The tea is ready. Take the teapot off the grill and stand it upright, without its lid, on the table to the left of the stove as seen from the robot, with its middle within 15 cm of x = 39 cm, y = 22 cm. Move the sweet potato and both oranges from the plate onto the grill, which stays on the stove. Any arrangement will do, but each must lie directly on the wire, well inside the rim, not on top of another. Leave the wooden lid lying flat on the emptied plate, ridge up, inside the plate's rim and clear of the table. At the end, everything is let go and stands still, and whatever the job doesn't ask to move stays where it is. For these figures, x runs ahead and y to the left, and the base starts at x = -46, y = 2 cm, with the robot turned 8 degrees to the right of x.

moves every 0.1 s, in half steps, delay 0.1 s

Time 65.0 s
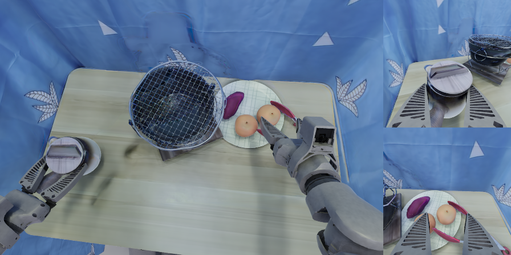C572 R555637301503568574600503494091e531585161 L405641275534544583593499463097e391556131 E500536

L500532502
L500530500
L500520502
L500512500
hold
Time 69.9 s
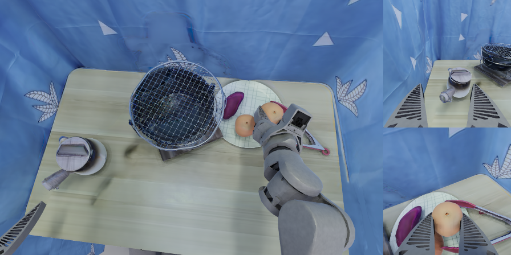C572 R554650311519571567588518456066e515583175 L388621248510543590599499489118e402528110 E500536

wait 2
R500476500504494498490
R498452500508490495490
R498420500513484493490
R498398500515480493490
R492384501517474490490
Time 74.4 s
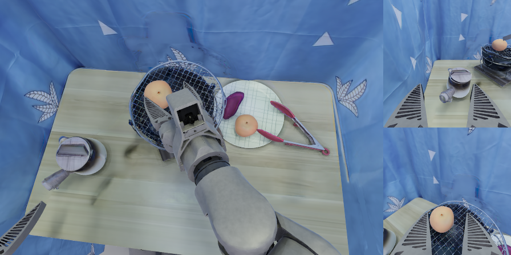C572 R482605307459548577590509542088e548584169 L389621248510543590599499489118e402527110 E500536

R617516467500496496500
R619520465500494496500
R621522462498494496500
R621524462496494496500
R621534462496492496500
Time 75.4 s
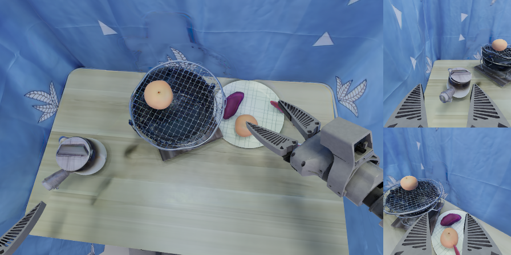C572 R540620296449551569580500560088e579567153 L389621248510543590599499489118e402527110 E500536

R537622492504462480500
R527608507508464479500
R515578513506472483500
R514550517507480489500
R507522511504490496500e487516531
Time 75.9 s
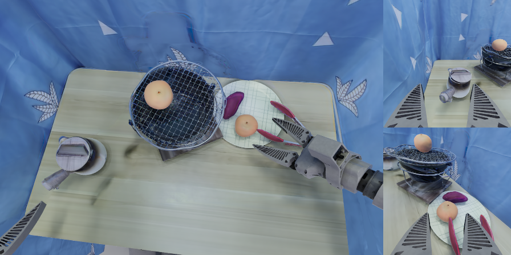C572 R545646293439557555559488579088e581568165 L389621248510543590599499489118e402528110 E500536

R503506508
hold
R502506498
R502506498
R502506498
R502504498
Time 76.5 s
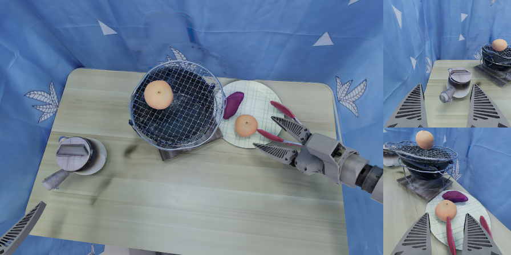C572 R545646295438557554558487580088e579571169 L389621248510543590599499489118e402528110 E500536

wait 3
R489516507
R477532514
R465538529
R460536542
R466524541
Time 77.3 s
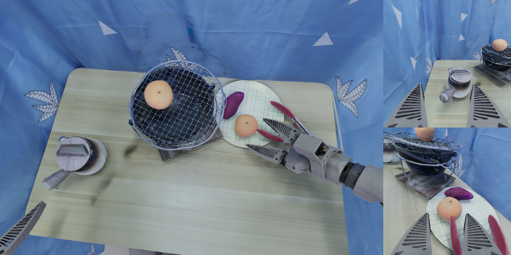C572 R539656297439559553558488581088e575574173 L389621248510543590599499489118e402528110 E500536

R473514537
R479510530
R482508524
R488502517
R493500513
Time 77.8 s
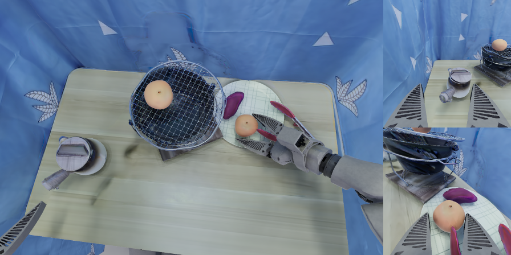C572 R534660303439558554558488580088e571577178 L389621248510543590599499489118e402528110 E500536

R497498508502500500460
R499496506502500500460
R498496504502500500460
R496496502502500500460
R496496502502500500460
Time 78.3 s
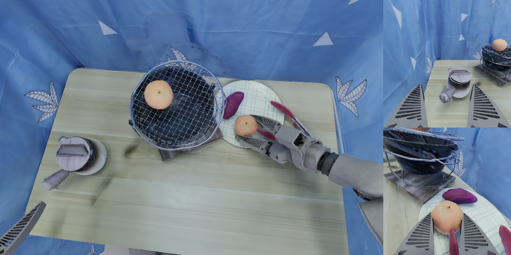C572 R534660304439558554559487580069e570577179 L389621248510543590599499489118e402528110 E500536

R496498500502500500460
R495488507
R489478513
R490470521
R491462527
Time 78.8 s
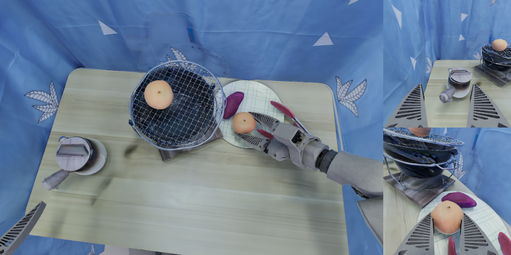C572 R532657305439558554558487580069e570577179 L389621248510543590599499489118e402528110 E500536

R493460527
R492464523
R497478514
R501486510
R503492506
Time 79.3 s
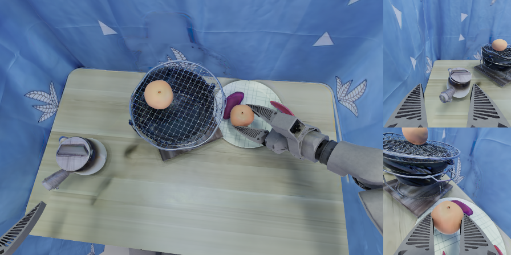C572 R530651309439558554558486580069e571576180 L389621248510543590599499489118e402528110 E500536

R502492504
R502492504
R502494504
R502496502
R502496502
hold
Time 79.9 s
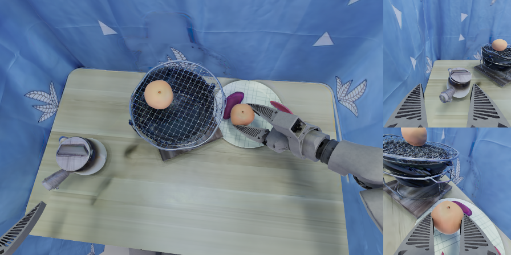C572 R530651310439558554558486580069e571576180 L389621248510543590599499489118e402528110 E500536

hold
hold
R504476502500506502490
R508450501500514504490
R511424493503522506490
R513408487503528506490
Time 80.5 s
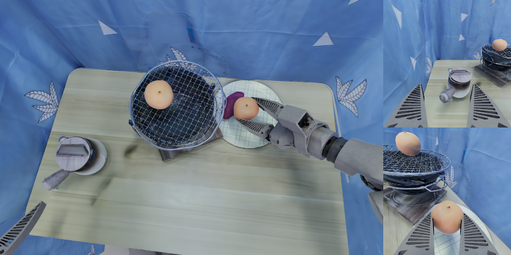C572 R533638312443554562566486574069e573575175 L389621248510543590599499489118e402527110 E500536

R510398481501532508490
R506396477501532510490
R477400472501532510490
R449404469499532508490
R410434460497522508490
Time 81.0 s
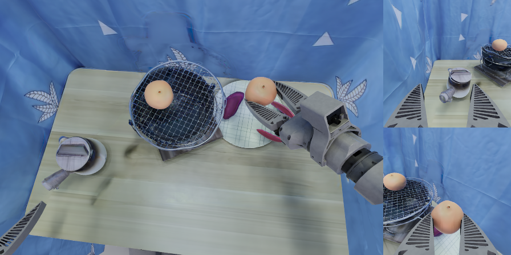C572 R532610310460549577586490551069e570575161 L389621248510543590599499489118e402527110 E500536

R388462460499516506490
R374490460496508504490e424530483
R380498465498506502490
R385498471498506502490
R385498473
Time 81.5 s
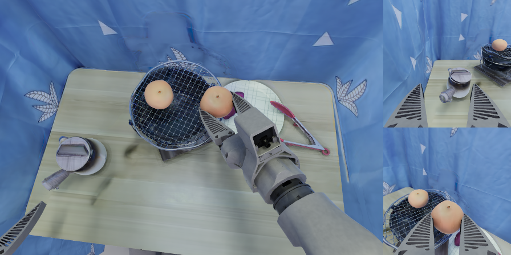C572 R501607300464550578589495545069e554581156 L389621248510543590599499489118e402527110 E500536

R402500479500504500490
R418504482
R447524491500504500490
R467548495
R488546501
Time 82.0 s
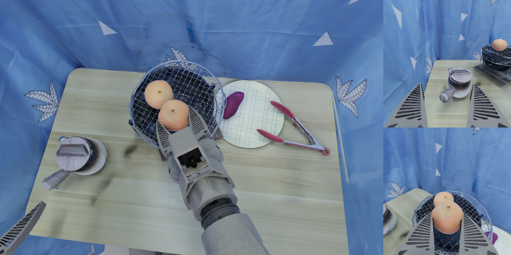C572 R482611295465551579590495543069e544583155 L389621248510543590599499489118e402527110 E500536

R498540498
R506526499
R504518496
R502510498500502498525
R502508498500502498525
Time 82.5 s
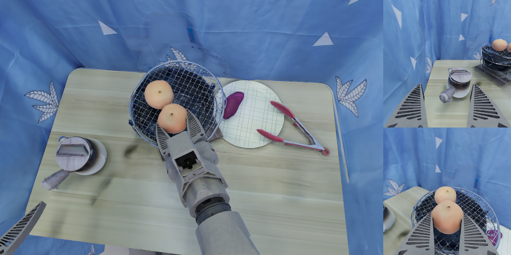C572 R481616295465551579590496543070e544583153 L389621248510543590599499489118e402527110 E500536

R504506498500502500523
R504506498
R504506500
R504506500
R504504500
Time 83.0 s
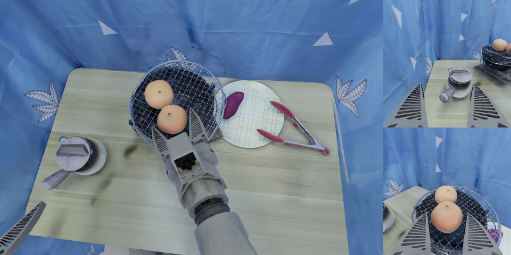C572 R481617295465551579590496542091e544582152 L389621248510543590599499489118e402527110 E500536

hold
hold
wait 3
R507480485
R511460471
R535448465502502502500
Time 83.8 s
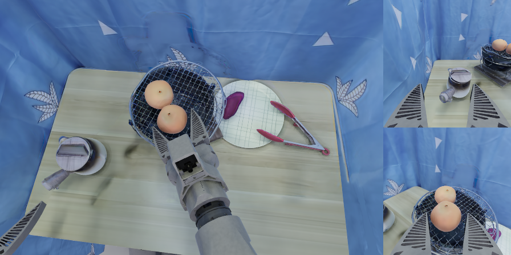C572 R483613293466550579591495542091e544581150 L389621248510543590599499489118e402527110 E500536

R553448463504504504500
R575472483503508506500
R591494509501514508500
R607506524501516508496
R611510526499518510500
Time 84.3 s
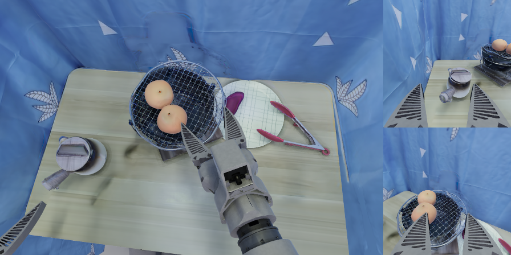C572 R506606294474546585595497531091e547578142 L389621248510543590599499489118e402527110 E500536

R613512529499518510495
R611512532501518512500
R608530532503522514500
R602548533503528514500
R562584522504532516500
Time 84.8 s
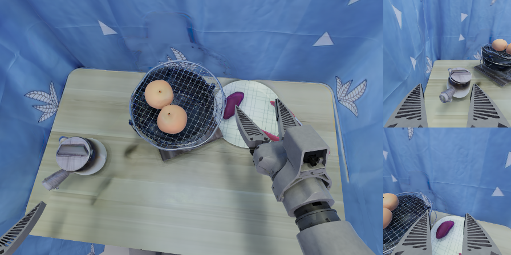C572 R536612302488543590599505511086e542578142 L389621248510543590599499489118e402527110 E500536

R530608517505534516500
R491622511503530514500
R473622511503528512500
R447602515505518510500
R433588516503510506500
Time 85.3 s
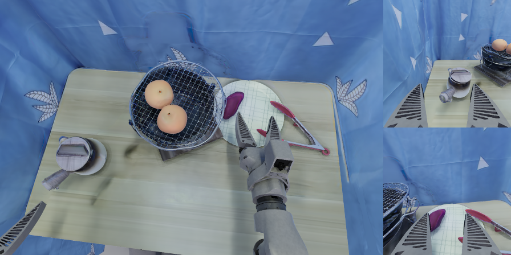C572 R535642304506540591598515487086e526579144 L389621248510543590599499489118e402527110 E500536

R441558516e453504537
R453536514e465504529
R473514513
R489500509
R499492508
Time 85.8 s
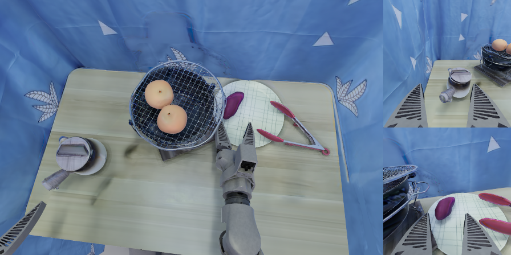C572 R526652305507540591598516485086e519580149 L389621248510543590599499489118e402527110 E500536

R499492508
R499494508
R499494506
R498496504
R498496502
R498498502
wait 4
R498508522
R496518543
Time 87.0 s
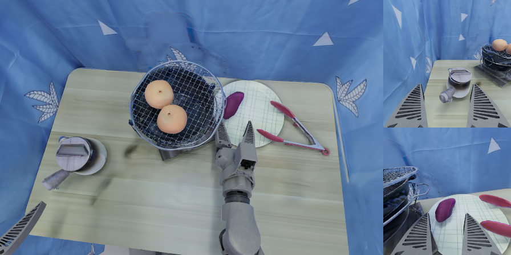C572 R526652307507540591598516485086e518581153 L389621248510543590599499489118e402527110 E500536

R498524562
R499528574
R503524570
R508518560
R508514543
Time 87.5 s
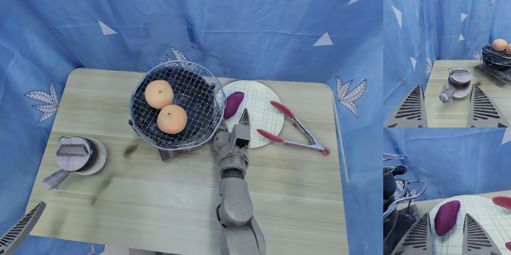C572 R525658322507540591598515486086e518583166 L389621248510543590599499489118e402527110 E500536

R507510533
R504508522
R503504512
R504504504500502502460
R504504502500502502460
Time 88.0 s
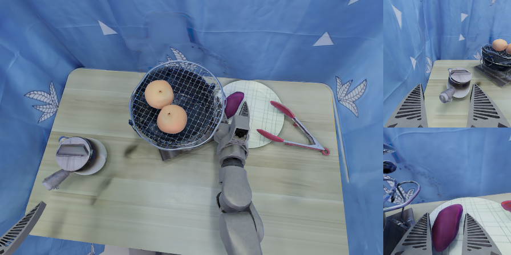C572 R525659327507539592598515486067e518584173 L389621248510543590599499489118e402527110 E500536

R504504500500502502460
R504504500500500502464
R506504497500500502464
R506504497500500502464
R517496490
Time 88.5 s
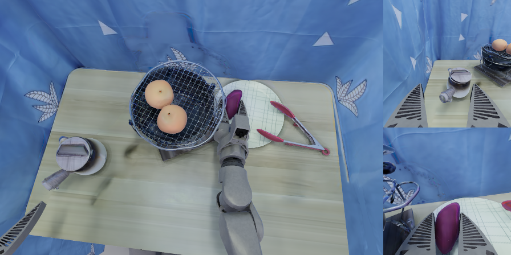C572 R526659327507539592598516486062e518584172 L389621248510543590599499489118e402527110 E500536

R527488483
R534482475
R535480471
R534484473
R528488475
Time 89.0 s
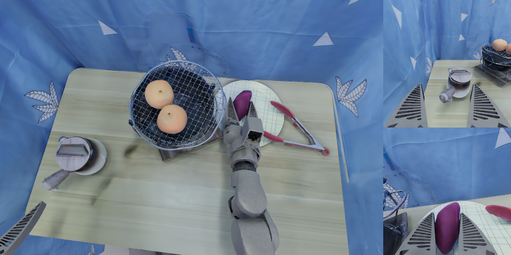C572 R534654323508538592598516485062e521584168 L389621248510543590599499489118e402527110 E500536

R513494485
R501500492
R498502496
R498502496
R498502496
R498502496
R498502496
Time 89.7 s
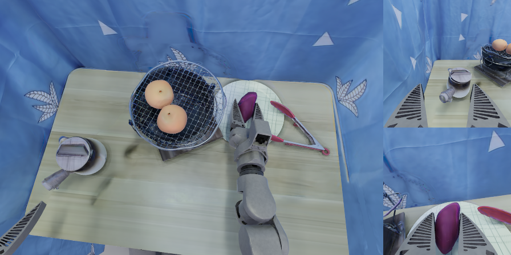C572 R536654322507539592598516485062e523584165 L389621248510543590599499489118e402527110 E500536

hold
hold
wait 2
R500476500500496500490
R500450500500492498490
R502416500502484496490
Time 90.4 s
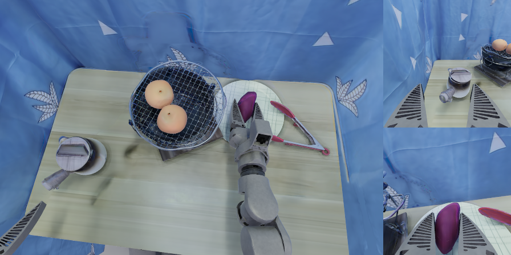C572 R536649322505539592598516488062e525584162 L389621248510543590599499489118e402527110 E500536

R500396498504480498490
R498380496504476496490
R489378495504472496490
R473378494504466496490
R457384492503462494490
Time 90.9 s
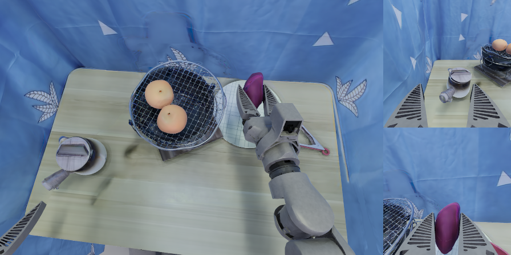C572 R533620321484536592598514512062e538584158 L389621248510543590599499489118e402527110 E500536

R431410490503458494490
R413432492503456494490
R397466490501456494490
R384486489501456494490
R397506490499462494490
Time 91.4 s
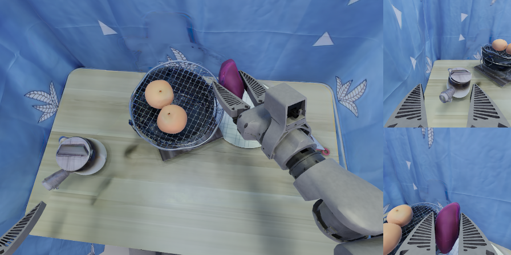C572 R508607316451536579587511548062e552583164 L389621248510543590599499489118e402527110 E500536

R413512496499468494490
R444528501502478496490
R471542507504486496490
R491542507502494498490
R501530508
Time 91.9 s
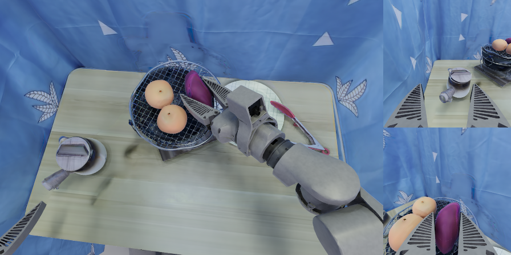C572 R493615314438538569577510563062e557583170 L389621248510543590599499489118e402527110 E500536

R505518508
R501510506
R500504504502500498519
R500504504502500498519
R502504504500500498518
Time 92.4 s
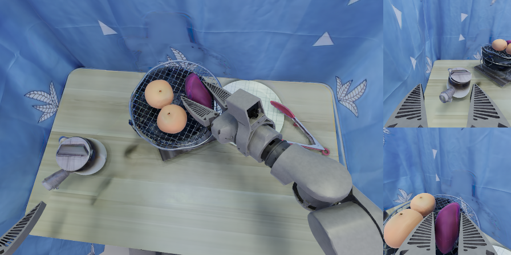C572 R494617315438538569577509564076e556583170 L389621248510543590599499489118e402527110 E500536

R502504504
R500502504e490504501
Re490504499
hold
R504500502
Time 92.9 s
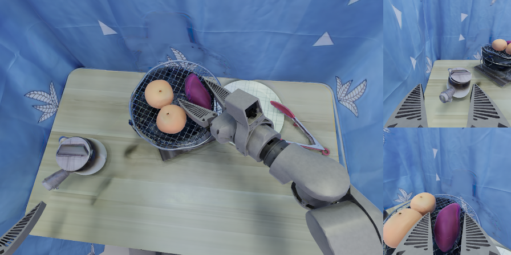C572 R493618315438538569576509564079e555583171 L389621248510543590599499489118e402527110 E500536

R504500502
hold
hold
hold
hold
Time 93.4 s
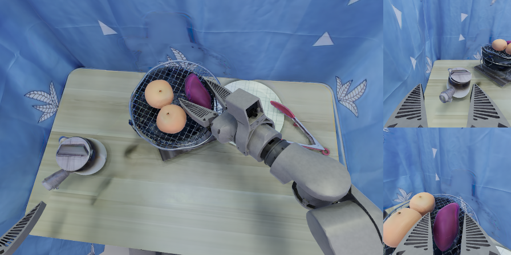C572 R494618315438538569577509564079e556583170 L389621248510543590599499489118e402527110 E500536

R511482487
R522462474
R515448450500498500500
R506442433498494498500
R462452421495486494487
R422466419495478492487
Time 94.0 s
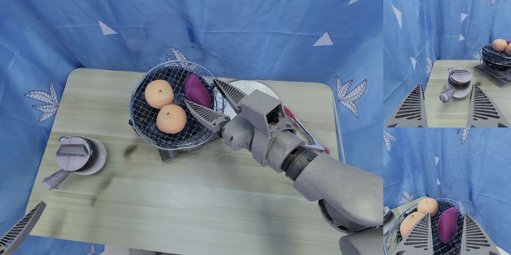C572 R497605305438540567575506566072e560581166 L389621248510543590599499489118e402527110 E500536

R396474418495474492480
R390476420495474490488
R385482431497474488481
R384490443499474488488
R385502457499476486492
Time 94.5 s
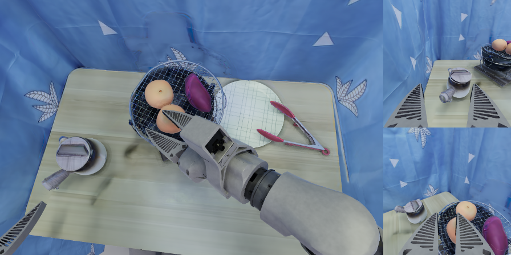C572 R468602285428549549558505581037e561581171 L389621248510543590599499489118e402527110 E500536

R385512469499478486500
R384518481499478486500
R384528487497478486500
R385534495497480486500
R385540499497480486500
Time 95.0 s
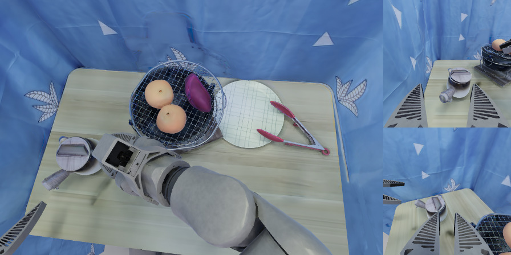C572 R438611275426560531540503591037e551582191 L389621248510543590599499489118e402527110 E500536

R390540500497482488500
R394538500497482488500
R415528498499486492500
R438516502499490494500
R466508501
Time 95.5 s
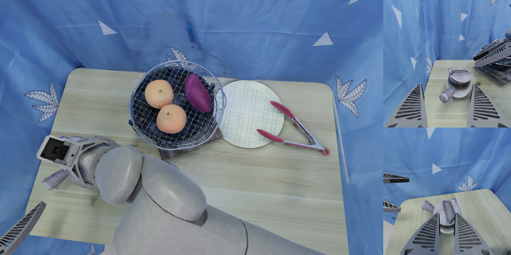C572 R415621273429568519528503596037e537580206 L389621248510543590599499489118e402527110 E500536

R486498501
R496498498
R496500496
R498500496
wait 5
R482518504500504500500
R466534505500508500500
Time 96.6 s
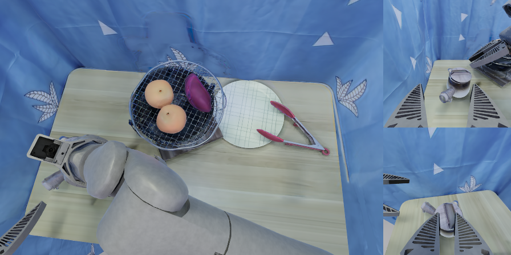C572 R413622275429568519528502596037e533579207 L389621248510543590599499489118e402527110 E500536

R460542502498510500500
R464540499498508502500
R474534498
R482532498498504500500
R490528499
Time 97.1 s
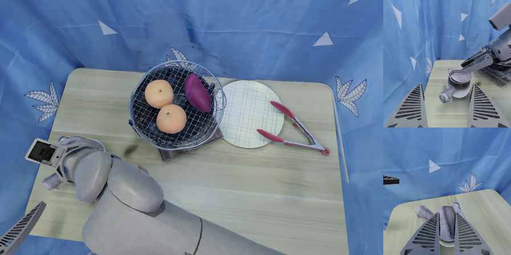C572 R406630276430567523533502594037e527580203 L389621248510543590599499489118e402527110 E500536

R492528497
R496522498
R498516498
R500508498
R500506496
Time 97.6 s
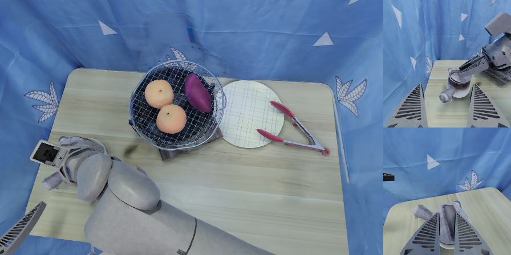C572 R404634276430567523534502594037e526581202 L389621248510543590599499489118e402527110 E500536

R500506496500500500463
R500504498500500500463
R502504498500502500484
R504506498
R502504498
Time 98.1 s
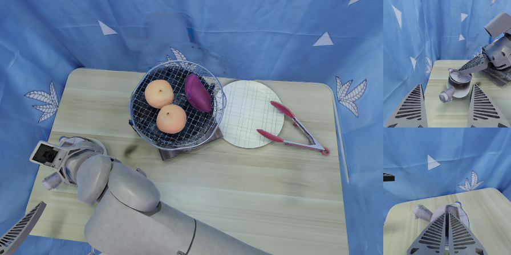C572 R404634276430567524534502594004e525581202 L389621248510543590599499489118e402527110 E500536

R502504498
R502486498
R502466500
R500452502
R496446502
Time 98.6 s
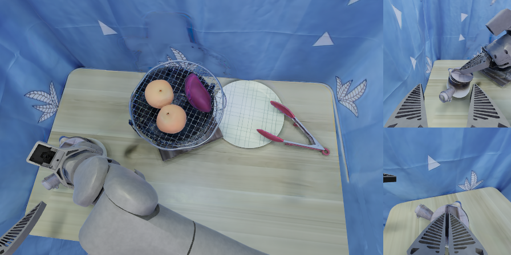C572 R405630275431568524535502594004e525581202 L389621248510543590599499489118e402527110 E500536

R494464501
R494482499e501494514
R496490498
R500494504
R498494500
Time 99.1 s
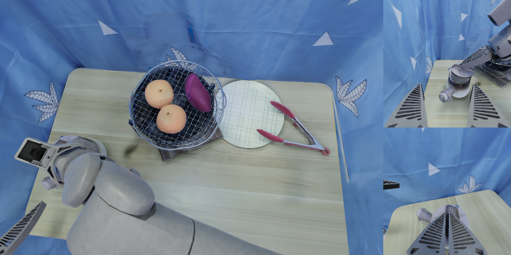C572 R405626276430568524535502594004e525580204 L389621248510543590599499489118e402527110 E500536

R496494498
R496494498
R498496498
hold
hold
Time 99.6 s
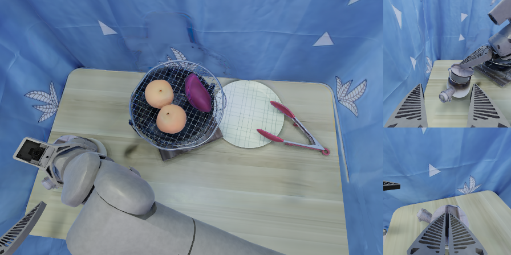C572 R404626275430567524534502594004e526580204 L389621248510543590599499489118e402527110 E500536

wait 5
R500476496500500504497
R501452492503500510497
R525426492505504516497
R547414486508510519497
R582430492508516517497
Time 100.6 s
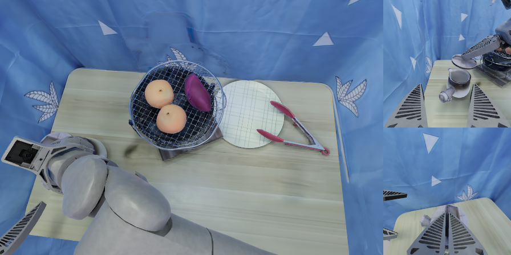C572 R408610275424558529537501593004e531582199 L389621248510543590599499489118e402527110 E500536

R604452496503520514497
R621472505503524508497
R625484502503524506497
R625488502503524506497
R623486504503524508497
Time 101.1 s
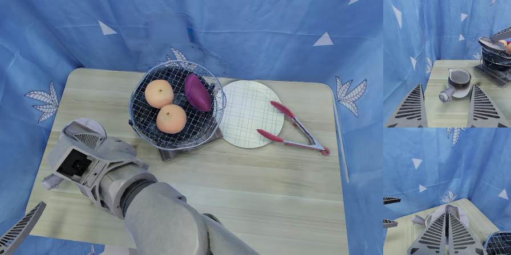C572 R437598279427549548555500584004e546585180 L389621248510543590599499489118e402527110 E500536

R621488505501524508497
R621492505501524506497
R619496509498524504497e538480416
R620500511498526504497e529478423
R620506521498526502497
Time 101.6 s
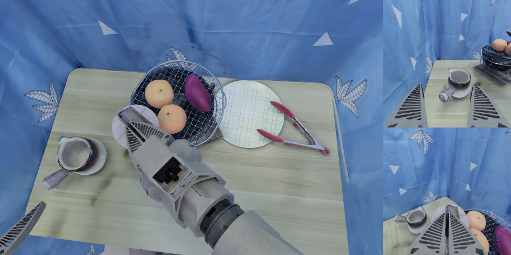C572 R469593285437543565572501569004e555582161 L389621248510543590599499489118e402527110 E500536

R617514523496526502497
R615520529494526501497
R612524534492526501497
R612536542490528499497
R613542548490528499497
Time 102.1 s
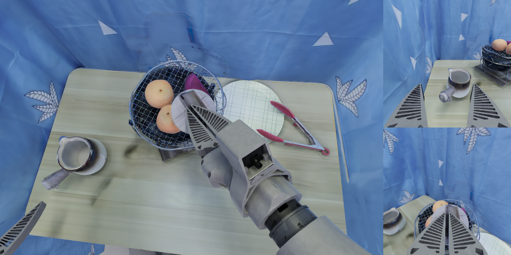C572 R499596294454546576586503551004e555580155 L389621248510543590599499489118e402527110 E500536

R613544552490528497497
R614542556490528497497
R610542558490528497497
R610546560490528497497
R602560561487526495497
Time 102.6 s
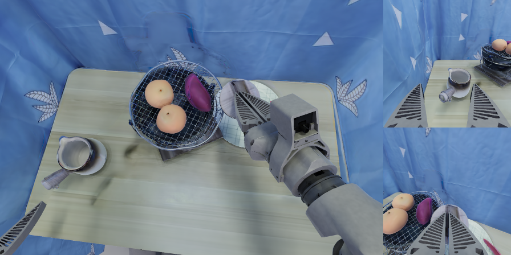C572 R525607308474554580596504529004e551583163 L389621248510543590599499489118e402527110 E500536

R594572559485524495497
R563594550485518495497
R534612541485512495497
R509616531487506495497
R498610524488504497497
